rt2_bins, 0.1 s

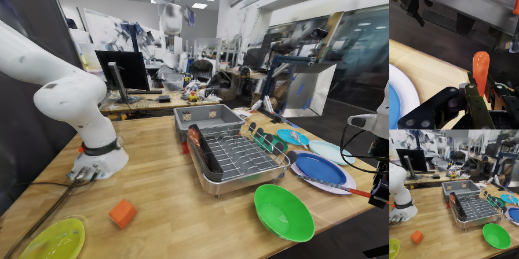R 295 70 173, -26 -10 -96, -37 93 0, 16. Camera 272 552 469, 80 -25 -55, -28 -96 2

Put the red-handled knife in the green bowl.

0 126 139 128 127 131 127 254
